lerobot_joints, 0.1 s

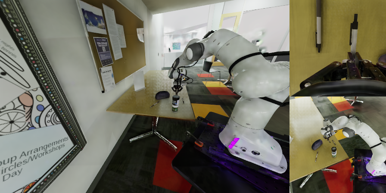R joints -25 56 -15 -81 18 137 5, 574 -427 70, 0 0 -100, 79 61 0, 9. Camera 58 556 590, 66 -60 -45, -69 -72 -7
{"j1.pos": -24.7, "j2.pos": 56.2, "j3.pos": -15.1, "j4.pos": -81.5, "j5.pos": 17.8, "j6.pos": 136.7, "j7.pos": 4.8, "grip.pos": 10}

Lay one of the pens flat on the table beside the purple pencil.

{"j1.pos": -19.7, "j2.pos": 51.8, "j3.pos": -15.6, "j4.pos": -91.2, "j5.pos": 18.9, "j6.pos": 141.6, "j7.pos": 12.5, "grip.pos": 0}
